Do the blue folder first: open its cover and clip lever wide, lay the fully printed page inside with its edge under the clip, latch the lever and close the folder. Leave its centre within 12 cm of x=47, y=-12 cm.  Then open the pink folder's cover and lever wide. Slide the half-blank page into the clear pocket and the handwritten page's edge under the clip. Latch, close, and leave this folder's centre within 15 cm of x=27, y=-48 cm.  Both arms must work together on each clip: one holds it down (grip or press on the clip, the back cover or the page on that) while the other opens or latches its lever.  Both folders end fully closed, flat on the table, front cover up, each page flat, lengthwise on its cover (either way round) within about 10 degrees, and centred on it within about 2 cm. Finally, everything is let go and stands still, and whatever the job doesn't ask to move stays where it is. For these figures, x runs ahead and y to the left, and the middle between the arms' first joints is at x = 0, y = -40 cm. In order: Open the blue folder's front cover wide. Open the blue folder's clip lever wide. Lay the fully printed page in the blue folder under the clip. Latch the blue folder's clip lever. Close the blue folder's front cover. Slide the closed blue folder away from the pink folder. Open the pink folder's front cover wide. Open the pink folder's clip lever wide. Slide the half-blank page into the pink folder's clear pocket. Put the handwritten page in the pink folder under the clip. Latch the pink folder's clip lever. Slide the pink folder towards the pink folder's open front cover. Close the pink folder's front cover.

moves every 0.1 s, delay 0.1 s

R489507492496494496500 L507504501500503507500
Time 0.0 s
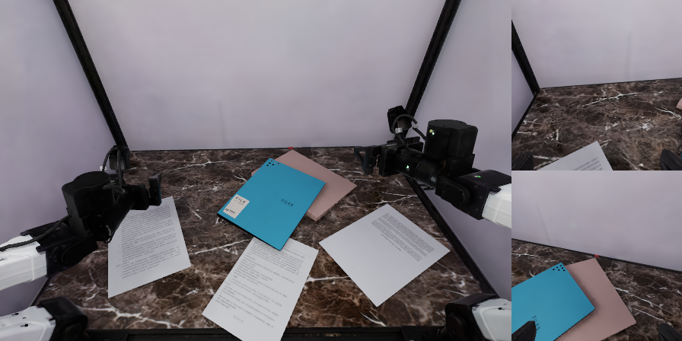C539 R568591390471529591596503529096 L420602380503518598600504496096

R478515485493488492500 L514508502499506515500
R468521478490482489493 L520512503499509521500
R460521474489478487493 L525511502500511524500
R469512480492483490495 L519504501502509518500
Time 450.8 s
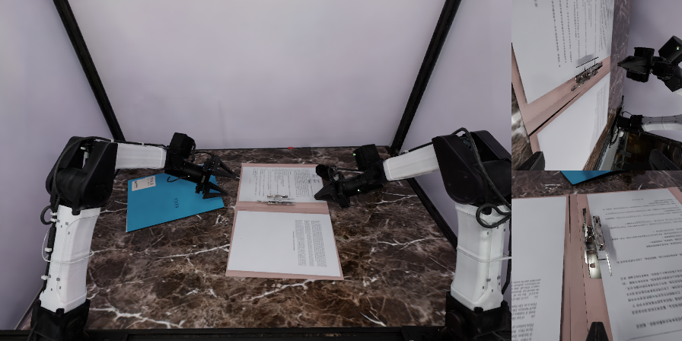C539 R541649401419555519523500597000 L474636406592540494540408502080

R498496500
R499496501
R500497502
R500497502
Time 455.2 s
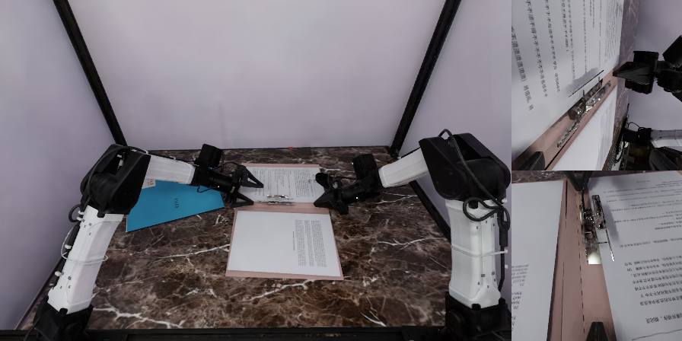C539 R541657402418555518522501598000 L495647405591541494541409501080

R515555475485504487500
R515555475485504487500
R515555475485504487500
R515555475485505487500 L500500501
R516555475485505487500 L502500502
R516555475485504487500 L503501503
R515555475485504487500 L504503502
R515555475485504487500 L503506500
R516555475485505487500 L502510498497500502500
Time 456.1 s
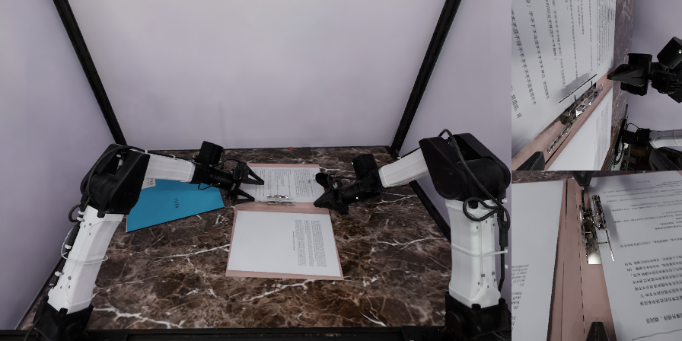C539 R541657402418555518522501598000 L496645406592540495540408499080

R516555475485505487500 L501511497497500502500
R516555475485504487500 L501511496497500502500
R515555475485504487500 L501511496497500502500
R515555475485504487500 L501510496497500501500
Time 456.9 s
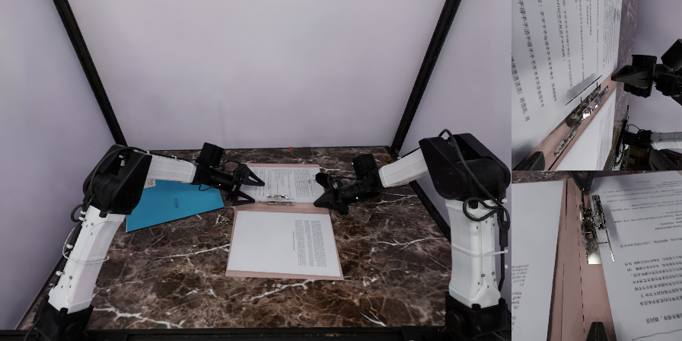C539 R541657402418555518522501598000 L496647406591541495541409501080

R515555475485504487500 L500501498
R515555475485504487500 L499502499
R515555475485504487500 L499501499
R515555475485505487500
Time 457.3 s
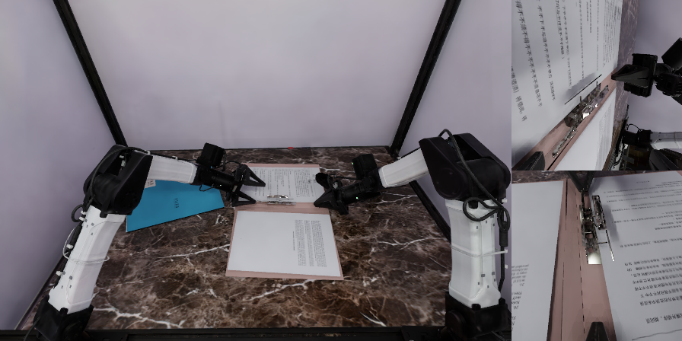C539 R541657402418555518522501598000 L496647406591541494541409501080

R516555475485505487500
R516555475485505487500
R515555475485504487500 L500498501
R515555475485504487500 L500498501
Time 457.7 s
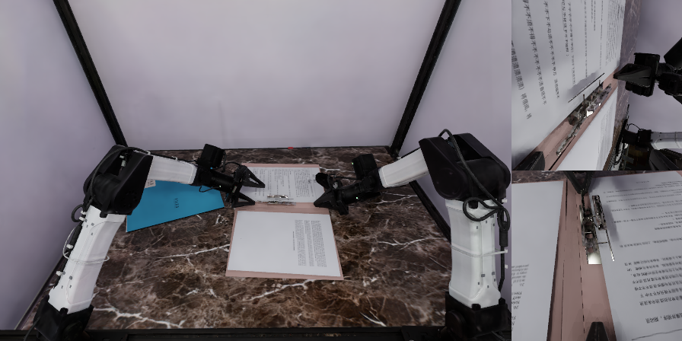C539 R541657402418555518522501598000 L496648405591541494541409502080

R515555475485504487500 L500498501
R516555475485505487500
R516555475485505487500
R516555475485505487500
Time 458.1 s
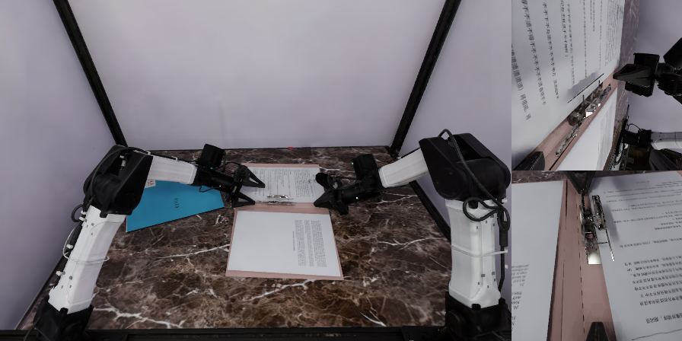C539 R541657402418555518522501598000 L496648406591541494541409501080

R515555475485504487500
R515555475485504487500
R515555475485504487500
R516555475485505487500 L503499501
R515555475484505487500 L507499500
R516555475485505487500 L511498500
R515555475485504487500 L514498500
R516555475485504487500 L516498500
R516555475485504487500 L517498502
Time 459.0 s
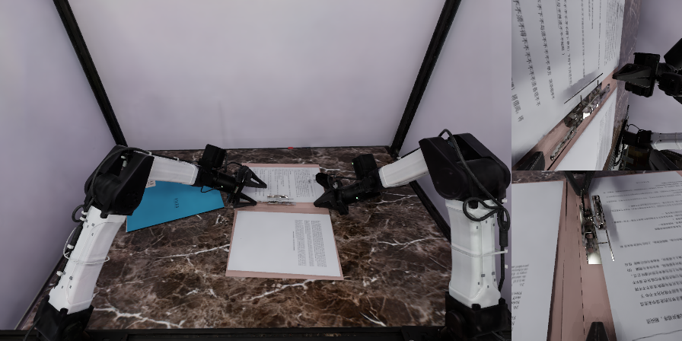C539 R541657402418555518522501598000 L498648405591541494541409502080

R515555475485505487500 L515496504
R515555475485505487500 L514495505
R516555475485505487500 L511492505
R516555475485504486500 L510488504
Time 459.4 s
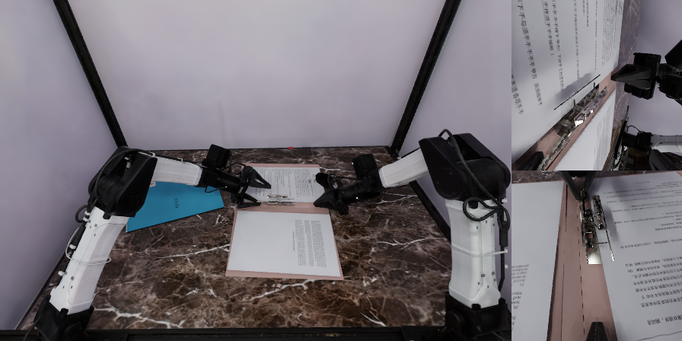C539 R541657402418554518522501598000 L501648405591542494542409502080

R516555475485504486500 L510485503
R515555475484504486500 L510481502
R515555475485505487500 L511478502502501498500
R515554476485504487500 L512475502503502498500
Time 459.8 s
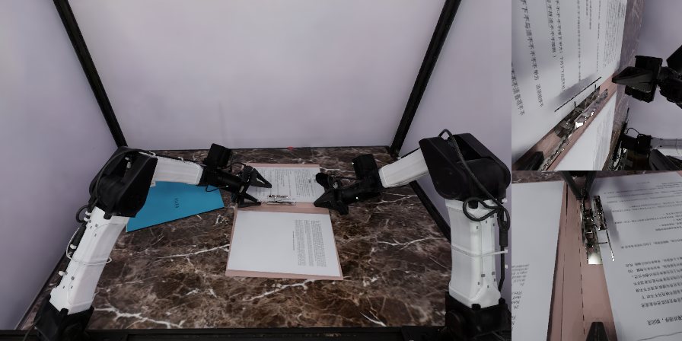C539 R541657402418554518522501598000 L501648405590543495543410504080

R515554476485505487500 L513473501503502497500
R516555475485504486500 L515471501504502497500
R515555475485505486500 L516470500504502496500
R516555475484504486500 L517468500505503496500
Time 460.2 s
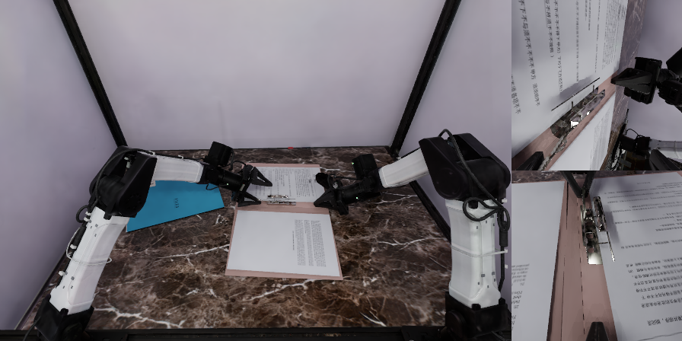C539 R541657402418554518522501598000 L502647405590544495544411506080

R515555475484505487500 L519467500505503496500
R515555475484504486500 L519466500505503496500
R515554476485504487500 L520467499505503496500
R515554475485504487500 L519469499504503496500
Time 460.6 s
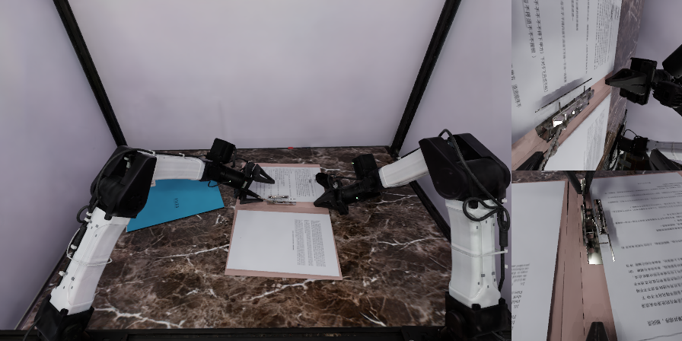C539 R541657402418554518522501598000 L504644406589544495545411506080

R515554475485505487500 L517471498504503496500
R515554475485504487500 L515474498504503495500
R515554475485504487500 L513478498504502496500
R515555474484504486500 L513478498505503495500
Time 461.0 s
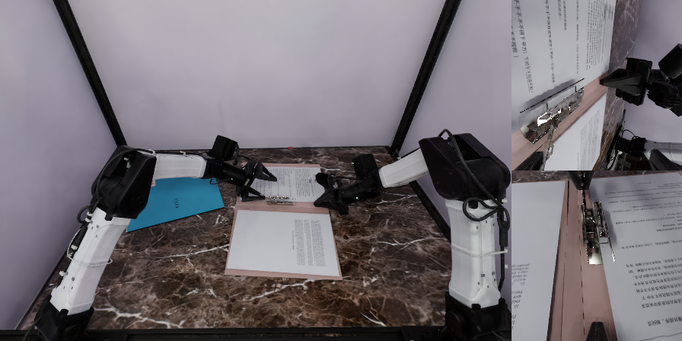C539 R541657402418554518522501598000 L505642406589545495545411506080

R515555475484505487500 L513478498505503495500
R515555475485505487500 L512478498505503495500
R515554475485504487500 L512478499505503495500
R515555475484504486500 L511480499505503496500
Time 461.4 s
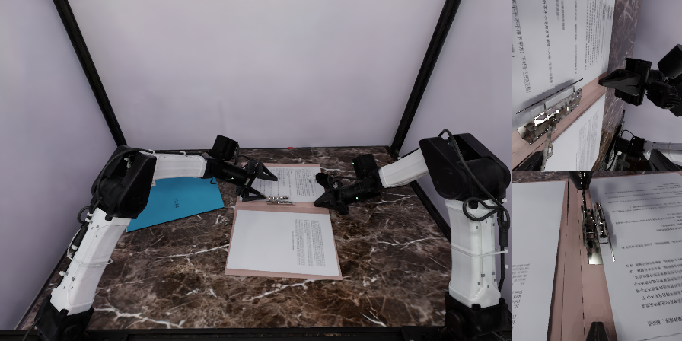C539 R541657402418554518522501598000 L506641406589544495545411506080

R515555474484504486500 L508484499504502496500
R515555475484505487500 L504488500503502497500
R515554475485504487500 L500493501
R515554475485504487500 L498494501
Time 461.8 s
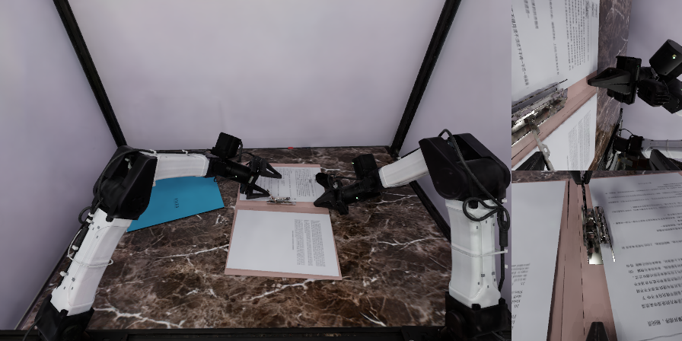C539 R541657402418554518522501598000 L509638405590542495543410502080

R515555475485504486500 L497495501
R515555475485504487500 L497495501
R515554475485504487500 L497496501
R515554475485504487500 L497496501
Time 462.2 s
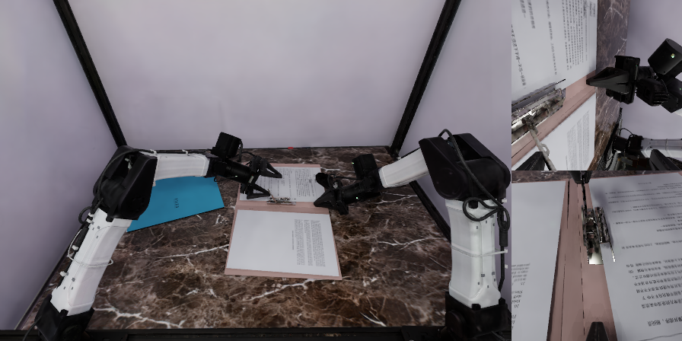C539 R541657402418554518522501598000 L509638405591542494542409502080

R515555475484505487500 L497497501
R515554475485504487500 L497497501
R515555475485504486500 L498498501
R515555475485504486500 L498498501
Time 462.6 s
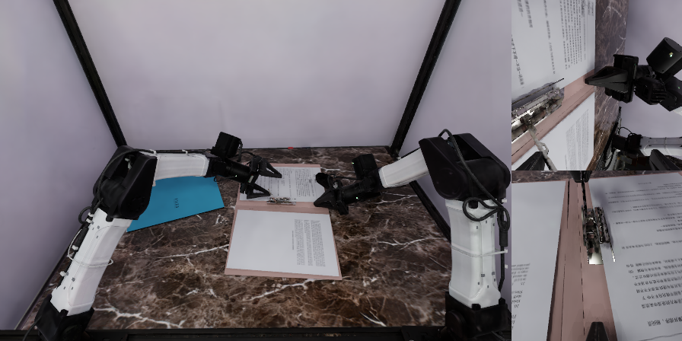C539 R541657402418554518522501598000 L509637405591541494541409501080

R515554475484505487500 L498499501
R515554475485505487500 L498499501
R515554475485504487500 L499499501
R515555475485504486500 L499499501
R515555474484504486500 L499499501
R515555475484505486500 L502498501
R515554475485504487500 L505497501
R515554475485504487500 L508497501
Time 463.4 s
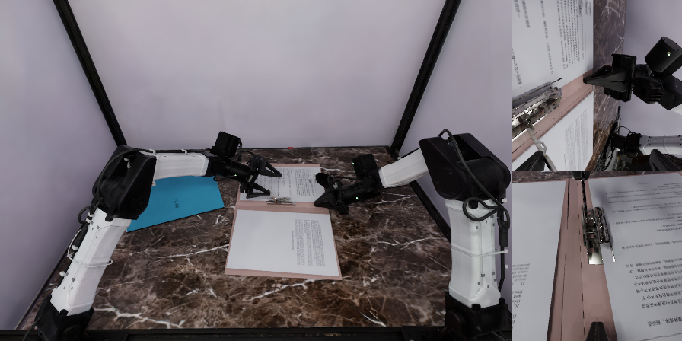C539 R541657402418554518522501598000 L509636405591541493541409501080

R515554475485504486500 L510497500
R515554475485505487500 L513500499
R515555475484505486500 L515501498
R515555475484505486500 L518502498
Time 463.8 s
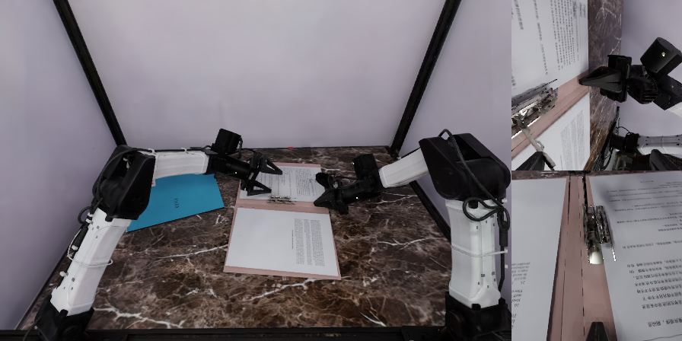C539 R541657402418554518522500598000 L510634406591540494540409500080

R516556474484504486500 L520505498
R516556474484505485500 L521509498497498502500
R517557475484505485500 L522513498497498502500
R516558474484505484500 L522519498496499502500
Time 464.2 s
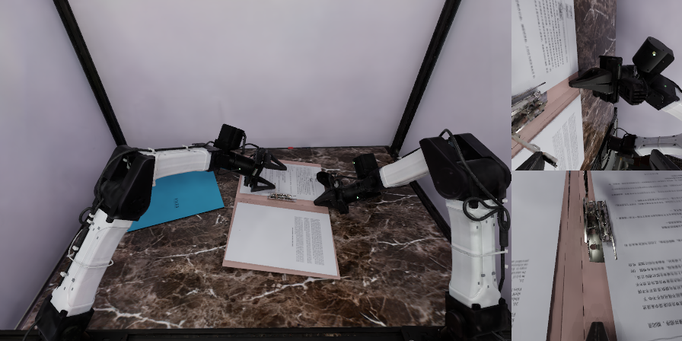C539 R541656402417552518522500598000 L513630405591540495540408498080

R517559475484505484500 L522523498496499502500
R517559474483506484500 L519525498496499502500
R517559474483506484500 L519526497496499502500
R517559474483505484500 L519527497496499502500
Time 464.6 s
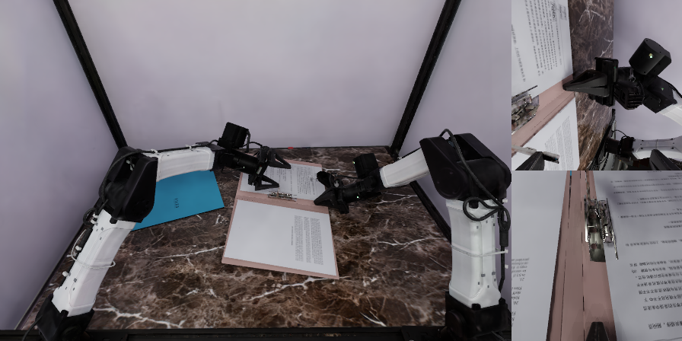C539 R541656403417552518522500598000 L516629406592540495540408498080

R517559474484505483500 L520528497497499502500
R517559474483505484500 L520529497497499502500
R517559474483505484500 L521529496497499502500
R516559474483505484500 L521529496497500502500
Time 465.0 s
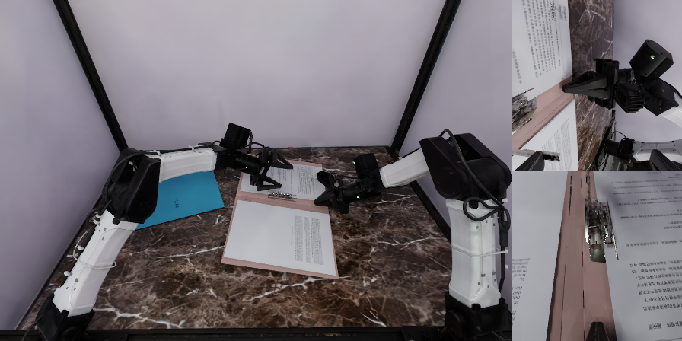C539 R541656403417552519522500598000 L517630406592540495540408499080

R516559473483505484500 L519528496497500502500
R516558474483505484500 L517526496497500502500
R516558473483505484500 L515525495497500502500
R516558473483505484500 L515524494497500502500
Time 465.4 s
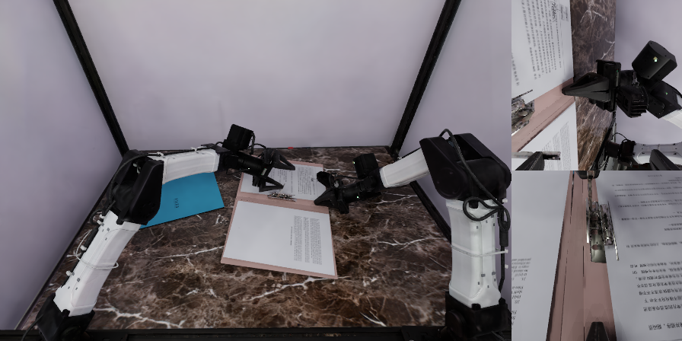C539 R542656403417553519522500598000 L519631406591540495540408499080

R516558473483505484500 L515524494497500502500
R516558473483505484500 L514524495497500502500
R516558473483505485500 L513522494
R515557473483505485500 L510516494
